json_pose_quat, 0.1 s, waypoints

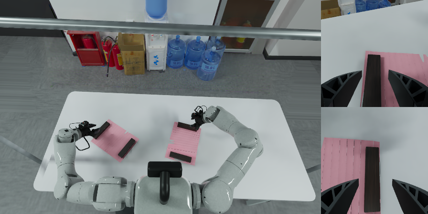R 534 -224 105, 25 43 -87, 96 -26 15, 51. L 483 463 91, 63 -45 -63, -54 -84 5, 51. Camera -117 31 1277, 55 -1 -83, 2 -100 3
{"right": {"position": [0.534, -0.224, 0.105], "rotation": [0.093, -0.756, -0.602, -0.238], "gripper": 0.051}, "left": {"position": [0.483, 0.463, 0.091], "rotation": [0.144, 0.870, -0.243, 0.404], "gripper": 0.051}}

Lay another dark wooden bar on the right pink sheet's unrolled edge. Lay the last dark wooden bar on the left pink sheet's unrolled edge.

{"right": {"position": [0.529, -0.232, 0.126], "rotation": [0.092, -0.756, -0.602, -0.238], "gripper": 0.052}, "left": {"position": [0.470, 0.473, 0.107], "rotation": [0.141, 0.872, -0.244, 0.401], "gripper": 0.052}}
